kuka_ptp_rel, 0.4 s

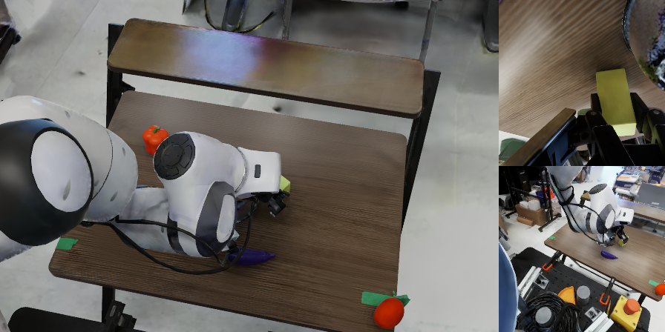R joints 38 56 -34 -120 21 190 40, 648 -61 38, 44 -37 -82, 64 77 0, 33. Camera 87 -146 975, 54 13 -83, 24 -97 0

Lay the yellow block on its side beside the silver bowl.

PTP_REL {A1 6.30, A2 -6.58, A3 -6.31, A4 -3.93, A5 -4.20, A6 -7.79, A7 -7.06}
GRIP(0.5)
